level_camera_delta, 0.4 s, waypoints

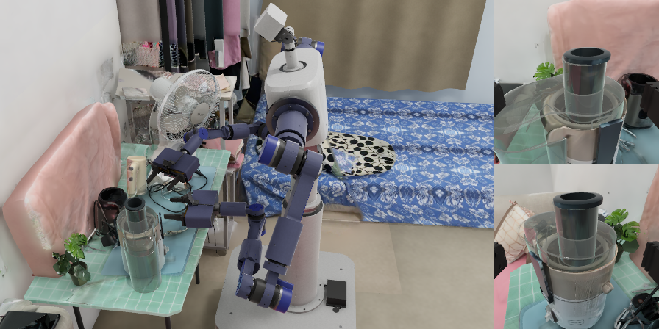R -309 1109 1502, -48 21 -85, -87 0 49, 82. L -251 1104 1360, -99 6 11, 11 0 99, 81. Base. Camera 1388, 0 56 83, 100 0 0

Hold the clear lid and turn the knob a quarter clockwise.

R500500500500500500500 L488651546501473474501 B500500500
